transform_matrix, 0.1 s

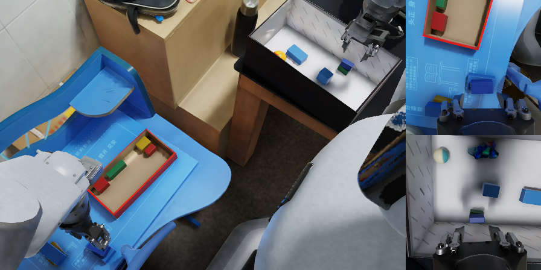R 157 -542 76, -1 -17 -99, 100 -3 0, 48. L 403 225 32, -8 17 -98, -98 -18 5, 62. Camera 126 184 912, 24 -33 -91, -81 -58 0
right matrix: 0.031 0.999 -0.005 0.157 0.985 -0.032 -0.167 -0.542 -0.167 0.000 -0.986 0.076; gripper: 0.048
left matrix: 0.171 -0.982 -0.085 0.403 -0.968 -0.183 0.171 0.225 -0.183 0.053 -0.982 0.032; gripper: 0.062

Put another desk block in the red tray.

right matrix: 0.032 0.999 -0.006 0.157 0.985 -0.032 -0.168 -0.542 -0.168 -0.001 -0.986 0.076
left matrix: 0.171 -0.981 -0.089 0.398 -0.968 -0.184 0.169 0.226 -0.182 0.058 -0.982 0.014; gripper: 0.061
